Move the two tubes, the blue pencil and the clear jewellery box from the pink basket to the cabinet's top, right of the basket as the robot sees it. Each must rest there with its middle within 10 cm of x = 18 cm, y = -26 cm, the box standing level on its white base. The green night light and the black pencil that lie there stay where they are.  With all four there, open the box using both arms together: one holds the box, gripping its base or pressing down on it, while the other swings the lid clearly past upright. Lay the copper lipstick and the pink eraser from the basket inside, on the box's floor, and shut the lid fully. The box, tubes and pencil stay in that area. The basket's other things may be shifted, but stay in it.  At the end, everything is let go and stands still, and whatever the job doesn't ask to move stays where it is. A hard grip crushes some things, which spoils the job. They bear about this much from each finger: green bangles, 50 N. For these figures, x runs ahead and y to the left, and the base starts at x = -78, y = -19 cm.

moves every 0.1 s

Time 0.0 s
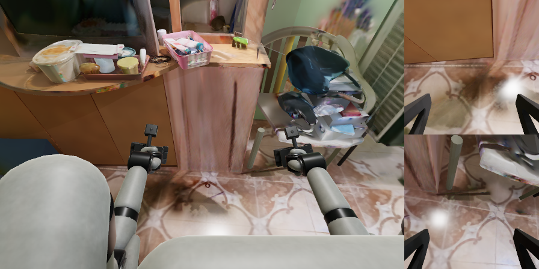C546 R584664384515569571597477503089e573606268 L443661386488567573598520498089e451606269

R488495492501495502461 L498494492497507503460 B500500499
R475489485503489505460 L495489482494513506460
R468489479502486506474 L492485477493517508460
R468494475501486506494 L493491474492517508476
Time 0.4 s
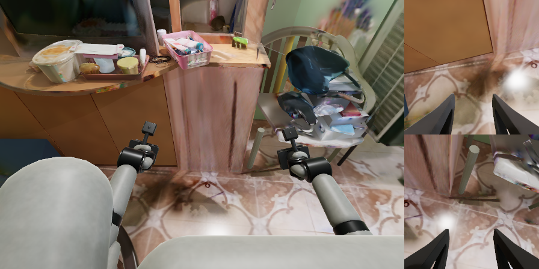C546 R577659379502566575597481515047e577607261 L442655381494570571594527481035e442603265

R469492477502487506500 L494492473491517507493
R468491478502487506500 L494490474491517507500
R467491478502486506500 L494488475492517508500
R467489478502486506500 L494489475492517508500
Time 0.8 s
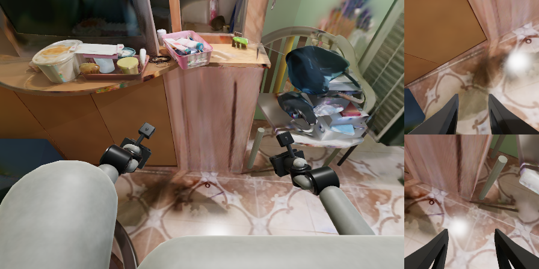C546 R565655371483563576594487531049e582607251 L440649373502576565584534457031e427595259

R468489477502486505500 L494490473491517507500
R467489477502486506500 L493490473491517507500
R467490477502486506500 L492489474492517508500
R468490478503486506500 L491488475492517508500
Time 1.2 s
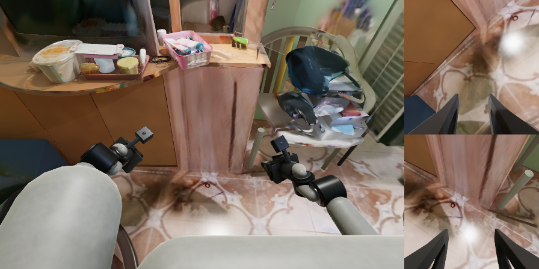C546 R553650363465558574588492548049e586605244 L438643364508583555568536436031e415582256

R467489477503486506500 L493488475492517508500
R467489476502486506500 L493488475492517508500
R466488477502486506500 L494488474491517507500
R467488478502486506500 L493489473491517508500
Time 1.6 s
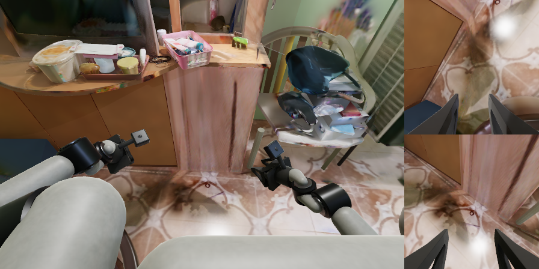C546 R541645355448552568578495563049e589603239 L435636356511588546547536419031e407567254

R467487477502486506500 L493490473491517508500
R468487477502487506500 L495494470490517508500
R467487477502487506500 L498500464488518508500
R467488477502486506500e513491500 L500505458487518507500e508529462
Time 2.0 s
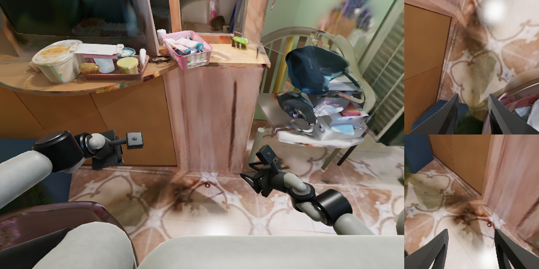C546 R529640347433546559566498575049e592600237 L432629347510593534521532408031e405562247

R468487477502486506500e514490503 L496500464489515506500
R470487477503486506500 L494492473492515506500
R481487489503491504500 L493488477493516506500
R492494496501496501500 L493490474492515506500
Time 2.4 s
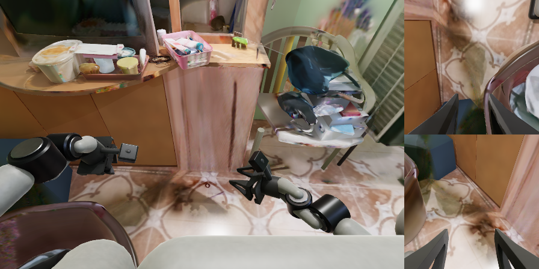C546 R520637340423539550555500584049e596598237 L431624337507597522496523403031e408568237

R498498500 L493491476492513506500e509515484
R498498500e507495507 L493491481494511506500e508514489
R498497500e508494508 L496491487496509504500
R500497501 L496492495498505503500
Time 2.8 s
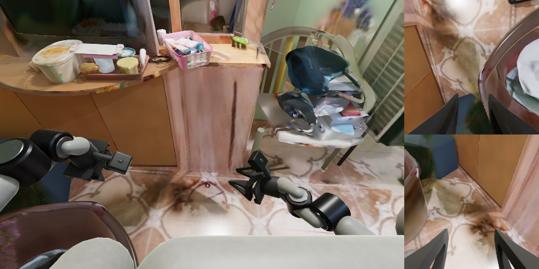C546 R519637339422540549553500585049e597597238 L429621330503599514480514403031e410572233

R500498502 L497496494498504502500
L497496492497505502500
L496495492497505502500
Re508493507 L497497492497504502500
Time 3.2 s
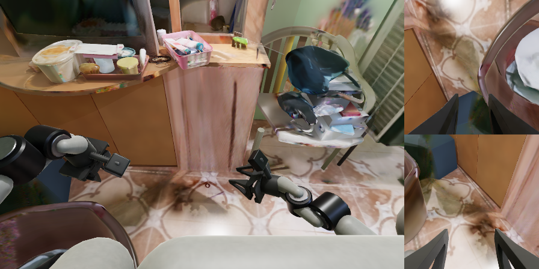C546 R519636340422539549554499584049e597596239 L428619328501599512472511405031e410572232

Re509492508 L496497492497503502500
R502502500 L497498492497503502500
R501502500 L498498493498503501500
R500502499 L499500495
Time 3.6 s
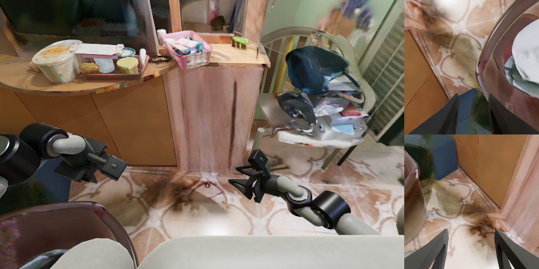C546 R519636340422539549553499585049e599595240 L427617326498599510467509406031e411572231

L499501497
L499502498
L499502498
L499502498
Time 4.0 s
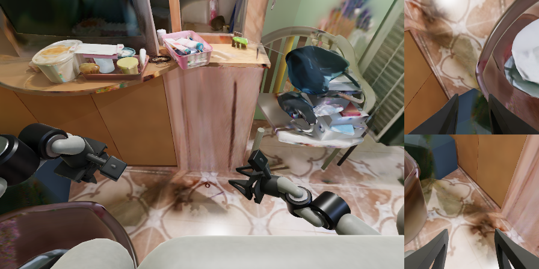C546 R519636339422540549553499585049e599595240 L427617326498599510467509406031e411572231

L499501498
L499501498
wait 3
R500493500e500493500 L500493500e500493501
R500486500e500486500 L500486500e500486501
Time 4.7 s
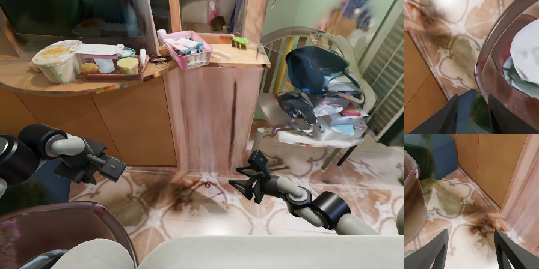C546 R519636339422540549553500585049e600594241 L427617325499600509468508406031e411572231

R500480500e500480500 L500480500e500480501
R500477500e500478500 L500478500e500478501
R500477500e500478500 L500478500e500477501
R500477500e500478500 L499477500e499477501
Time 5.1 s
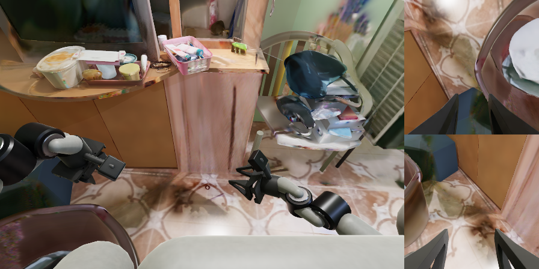C546 R523633334422540548553500585049e604591237 L430613320499600509469508405031e416569225

R500477501e498477499 L500480501e500478502
R500476501e497475499 L501480501e501477502
R501476501e498476499 L500474503e500476502
R500476501e499477500 L500473503e500476502
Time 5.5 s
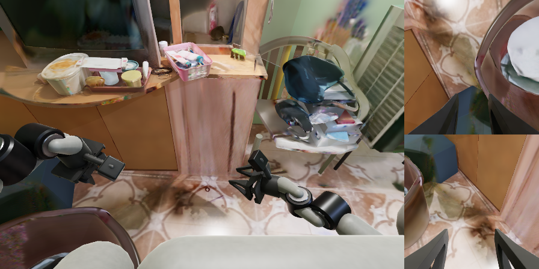C545 R526630332423540550554500584049e606588233 L433610318499600509468508406031e417565223

R499477500e498477499 L502479501e500478502
R500476501e498475499 L501480501e501478501
R501476501e499476499 L499473504e500476502
R500476501e499477500 L501473503e499476502
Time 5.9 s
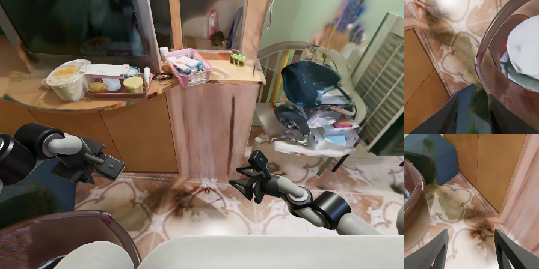C545 R523628336422540549554500584049e604586237 L430608322499600509468508406031e415563227

R499477500e498477499 L502479501e500478502
R500477500e498475499 L501480500e501478501
R501476501e498475499 L500473504e500476502
R500476501e499477499 L501473504e500476502
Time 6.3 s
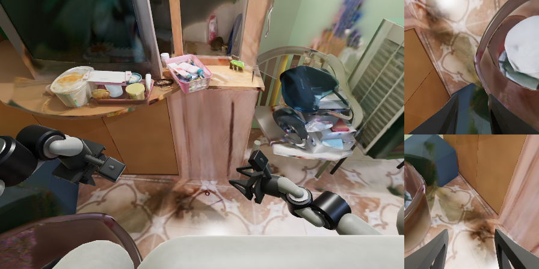C546 R522635334423540549554500584049e602593235 L429617319500600508469507405031e413571225

R500477500e499478499 L502475502e500477502
R500478500e499478499 L501476501e500478501
R499478500e498478499 L502480501e500478502
R500477501e498475499 L501480500e501477501
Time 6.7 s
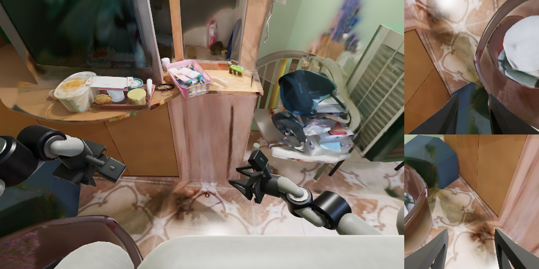C546 R524635334423540549554500584049e604594235 L431618319500600507468507406031e415571225

R501476501e498476499 L499473503e500476502
R499476500e499477499 L500473503e500477502
R499476500e499478499 L501475502e500478502
R499476500e499478499 L501475503e500477502
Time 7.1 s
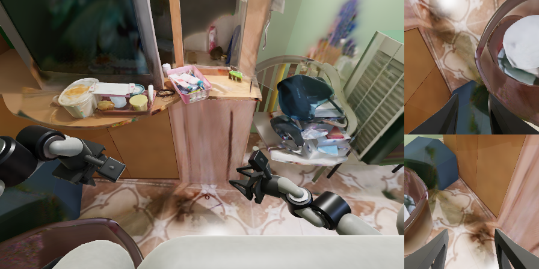C546 R524634335423540549554500584049e604592237 L430616321500600508469508405031e415570226

R499476500e499478499 L501476502e499477502
R499477500e499478499 L501477502e499477502
R499483500e499485499 L501483502e499484502
R499490500e499492499 L501489502e500491502
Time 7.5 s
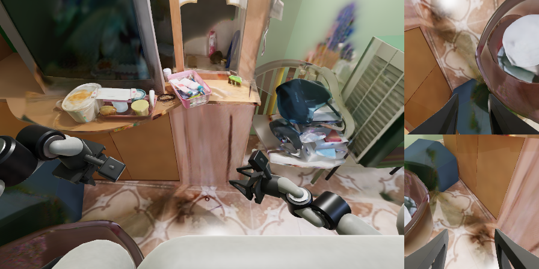C546 R525633335423540549554500584049e605591236 L431614320500600508469508405031e416569226

R499495500e499497499 L501495501e500496501
R499497500e499499499 L501497501e499497502
R499497500e499499499 L501497502e499498502
R500498500e499499499 L501498502e500498502
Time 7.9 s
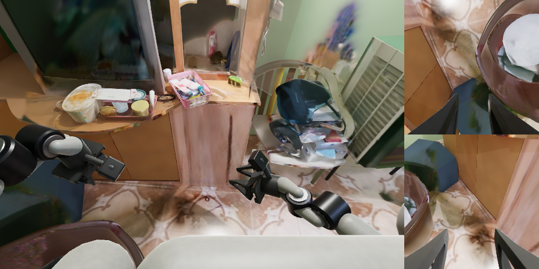C546 R524633335423540549554500584049e605591236 L431614320499600509469508405031e416569226

L502498501
L501498501
L501498501
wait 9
B505501496
B510502492
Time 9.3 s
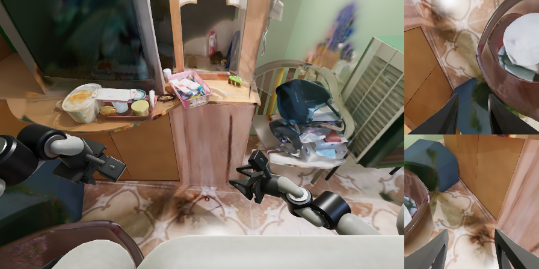C546 R525633335423540549553499584049e604591236 L432614321499600509468508406031e416569227

B514503490
B517504488
B518504488
B519504487
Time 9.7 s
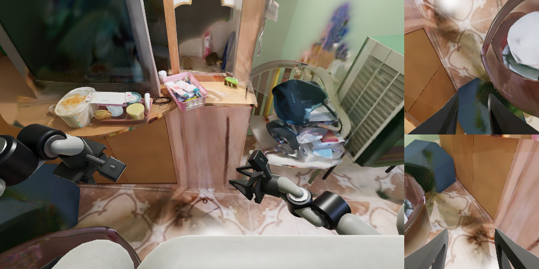C546 R525635339423540550554500584049e604593240 L432616326499600509467508406031e416571231

B519505487
B519505488
B519505488
B519505488
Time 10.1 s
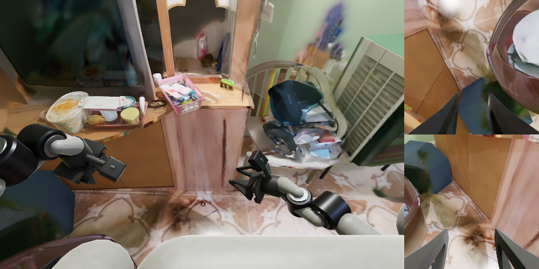C546 R524634336423540550554500584049e603592236 L431615323499600509467508406031e414570228

B519505487
B518505487
B518505487
B518504488
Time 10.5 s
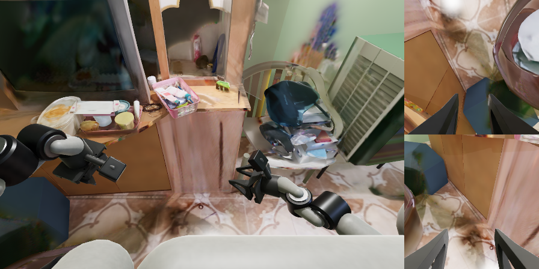C546 R522632336423540549554500584049e602590237 L430613322499600509467508406031e413567228

B518504488
B519504488
B519505487
B519505487
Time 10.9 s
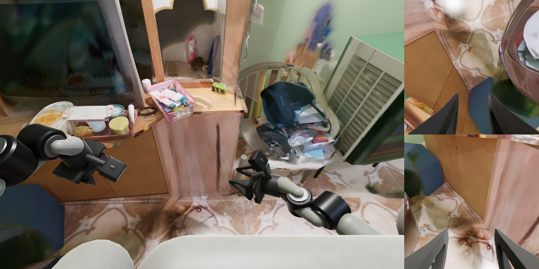C546 R520633334422540549553500585049e600591236 L427614319499600509468508405031e412569225

B519505487
B518505488
B518505488
B518505488
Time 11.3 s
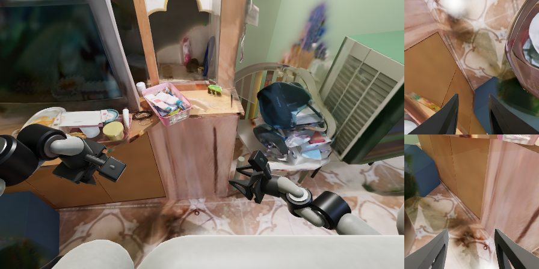C546 R525635336423540550554500584049e604593236 L432616322499600509467508406031e415571228

B518505487
B519505487
B519505487
B519505488
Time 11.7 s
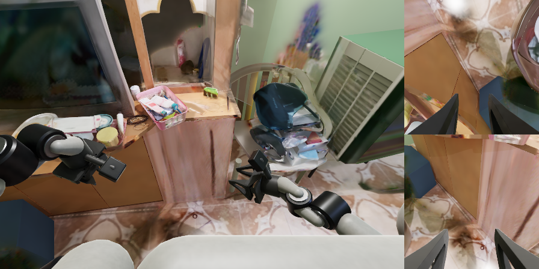C547 R524636335422540549553500585049e605594237 L431617320499600509468508405031e416572225

B519505488
B518505488
B518505487
B518505487
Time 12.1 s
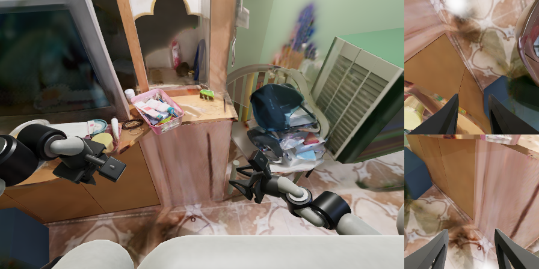C546 R523633335423540550554500584049e603592236 L430615321499600509467508406031e414569227

B518504487
B519504487
B519504488
B519505488
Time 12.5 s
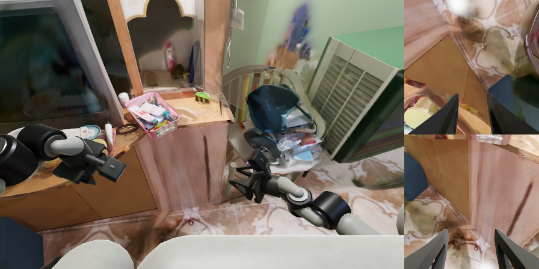C546 R523634336423540550554500584049e602592237 L430616322499600509467508406031e413570228

B519505488
B518504487
B518504487
B518504488
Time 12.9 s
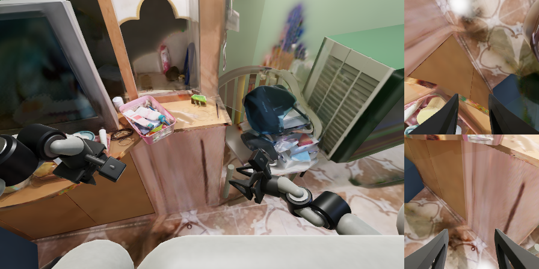C546 R523633337423540551555500584049e601591237 L430614324499600509466508406031e412569230

B519504488
B519504488
B519504487
B519504487
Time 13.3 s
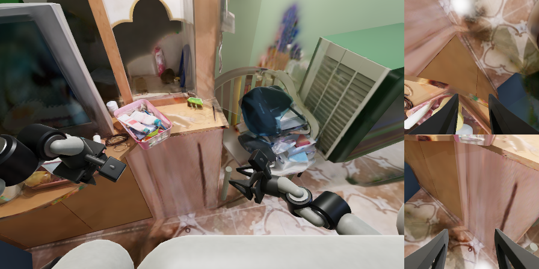C546 R523633336423540550554500584049e602591237 L430615323499600509467508406031e414569228

B519503487
B519503488
B519503488
B519503488
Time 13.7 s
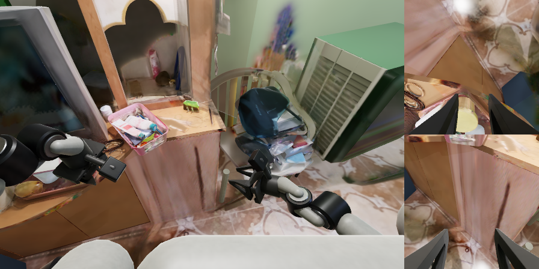C546 R523633335424540551555500583049e601592235 L429615323499600509466508406031e412569229

B519503487
B519503487
B519503487
B519503487
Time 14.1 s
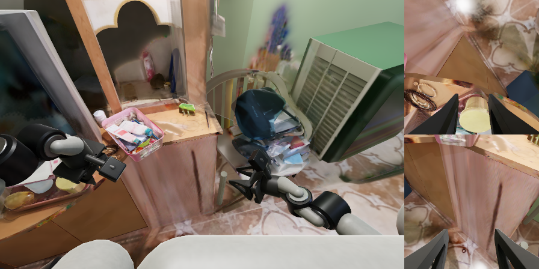C546 R524633336423540550554500584049e603591237 L431614323499600509467508406031e414568228

B519503488
B519503488
B519503488
B519503487
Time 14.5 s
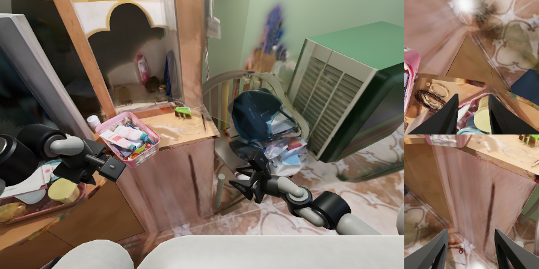C547 R524632334423540550554500584049e602591234 L431614320499600509467508406031e414568226

B519503487
B519503487
B519503488
B519503488
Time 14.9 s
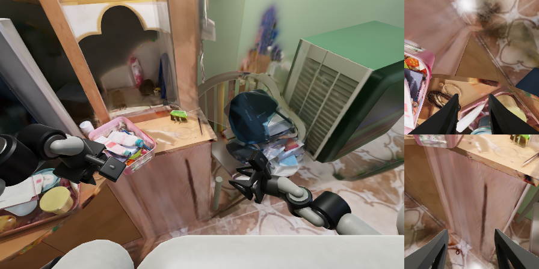C546 R521638336423540550554500584049e600596237 L428619323499600509467508406031e411573229

B519503488
B519503487
B519503487
B519503487
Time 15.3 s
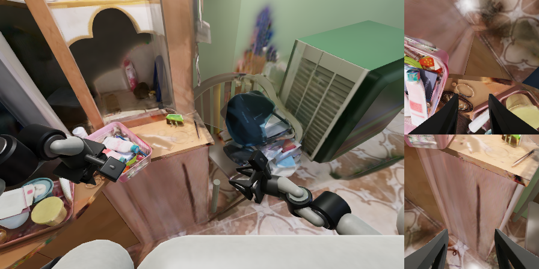C546 R525632337423540550554500584049e605590237 L432614323499600509467508406031e416568229

B519503488
B519503488
B519503488
B519502487
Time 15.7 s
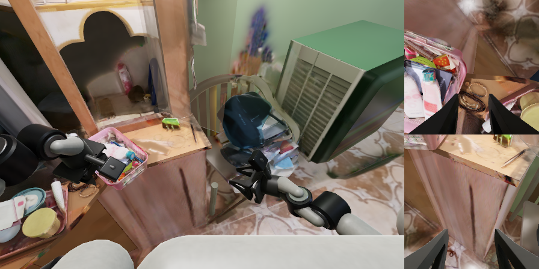C546 R523633337423540550554500584049e602591237 L430614324499600509467508406031e413569229

B519502487
B519503487
B519503487
B519503488
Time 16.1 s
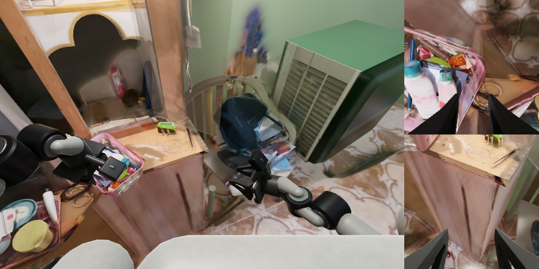C546 R528636338423540549554500584049e608594238 L436618323499600509467508406031e419572229

B519503488
B519503488
B519503488
B519503487
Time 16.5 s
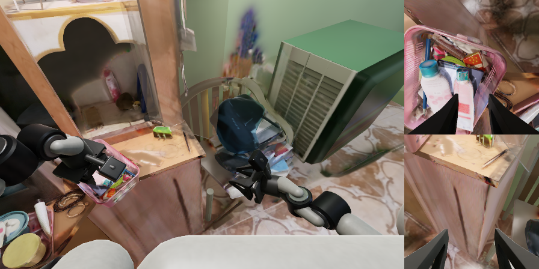C546 R523636334423540550554500584049e602594234 L430617321499600509467508406031e413572226

B519503487
B514502491
B509501495
hold
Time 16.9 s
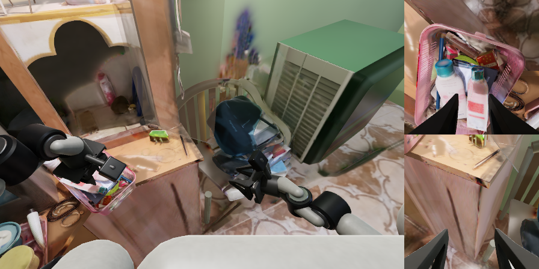C546 R526630332423540550554500584049e606588233 L434612318499600509467508406031e417566223

hold
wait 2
L498508497501500504500
L497515496502500508500
L499518494502500508500
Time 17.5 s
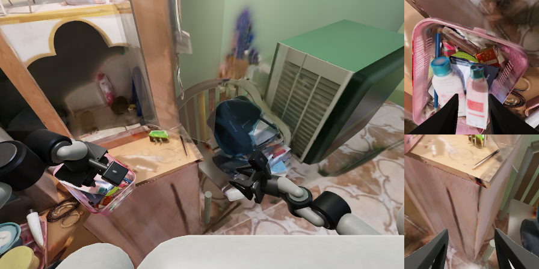C546 R523634335423540549554500584049e603592236 L429618320491599511467508406031e415570225

L501511495501500504500
L500509498e504506497
L499509501e503507499
L499506502
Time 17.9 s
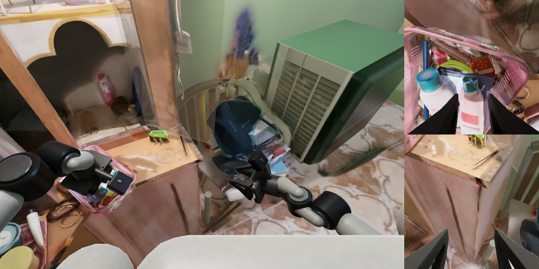C546 R523634335423540549554500584049e603592236 L429624319489599510467506406031e416572224

L498502503
L499506502
L499507501
L498506501e502505500
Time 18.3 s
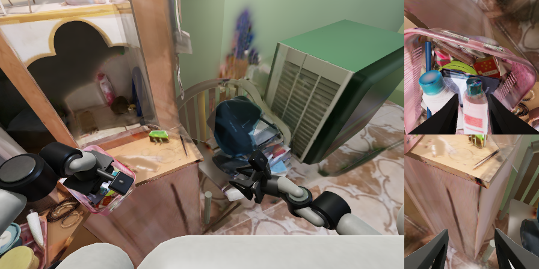C546 R523634335423540549554500584049e603592236 L430626320489599511466507406031e416572224

L497504501e503505499
L497499501
L497496501
L497498500
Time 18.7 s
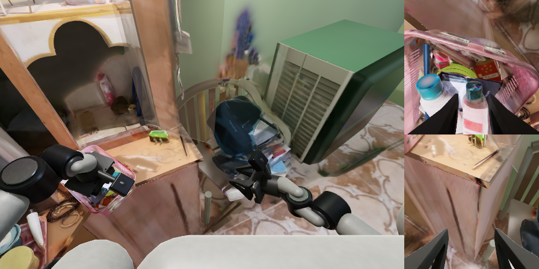C546 R523634335423540549554500584049e603592236 L430627320490599512466508406031e416573224

L497498500
L497498500
L497498500
L498498500
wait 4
L498507501
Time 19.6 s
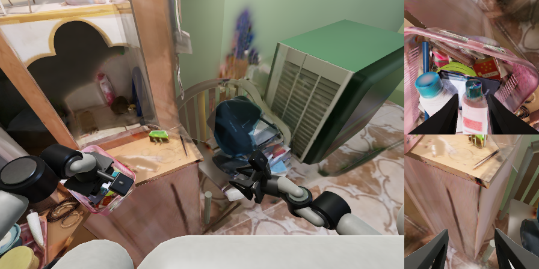C546 R523634335423540549554500584049e603592236 L429627320489599511467507406031e416573224

L496514502
L497519502
L499518502
L500512501e502504501
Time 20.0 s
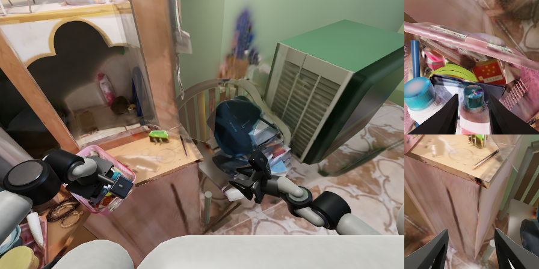C546 R523634335423540549554500584049e603592236 L427633321489599511467507406031e415573225

L502505500e503505499
L502499501501499500469
L502498501501500500469
L503499499500500500479
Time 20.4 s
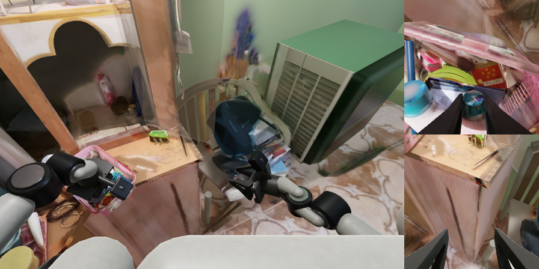C546 R523634335423540549554500584049e603592236 L426634321489599512468507406022e416574225

L504499499500500499479
L503499499500501499479
hold
hold
L502485501
